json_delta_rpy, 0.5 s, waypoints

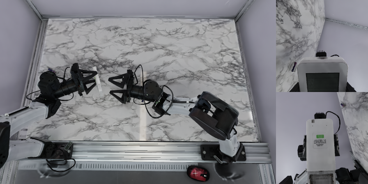R 271 109 145, 22 98 -1, -30 6 -95, 92. L 312 187 143, 46 -87 -20, 29 -7 96, 55. Camera 20 -7 863, 30 0 -95, 1 -100 0

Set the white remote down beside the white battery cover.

{"right": {"position": {"x": 12.8, "y": 48.0, "z": 3.6}, "rotation": {"roll": 0.7, "pitch": 0.2, "yaw": 0.2}, "grip": 0.99}, "left": {"position": {"x": -0.9, "y": 0.3, "z": -1.3}, "rotation": {"roll": 0.1, "pitch": 0.2, "yaw": 0.0}, "grip": 0.47}}
